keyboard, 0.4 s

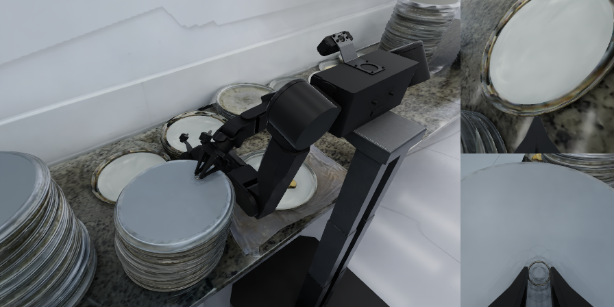R -93 630 629, -62 50 -60, -69 1 72, 21. L -219 810 846, -83 56 2, 35 51 79, 0. Camera 892, 0 66 75, 100 0 0

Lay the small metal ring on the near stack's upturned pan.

R> f6 x13
